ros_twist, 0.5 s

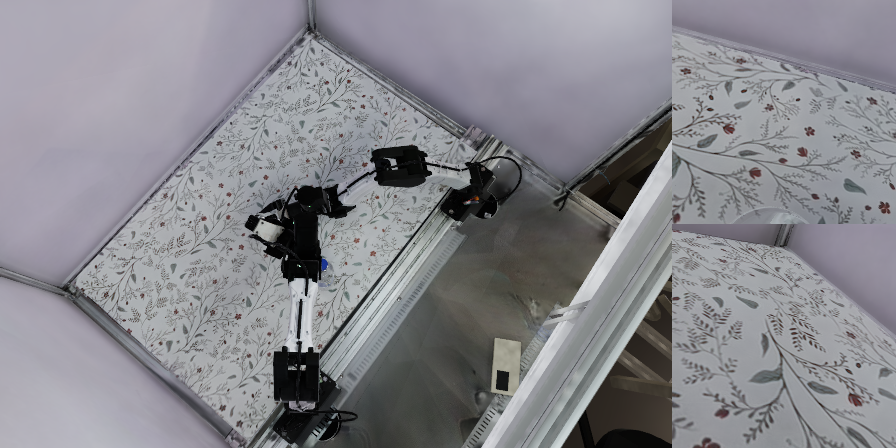R 417 91 79, 58 80 -16, 79 -50 36, 52. L 366 112 225, 91 3 -41, 13 -97 23, 26. Camera -31 298 1497, 18 -23 -95, -79 -62 0

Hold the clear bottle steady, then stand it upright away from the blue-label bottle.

right_twist: {linear: {x: -0.002, y: 0.002, z: 0.003}, angular: {x: 0.01, y: -0.02, z: -0.02}}
right_gripper: {position: 0.041}
left_twist: {linear: {x: -0.007, y: 0.000, z: 0.091}, angular: {x: -0.09, y: -0.05, z: 0.07}}
left_gripper: {position: 0.016}
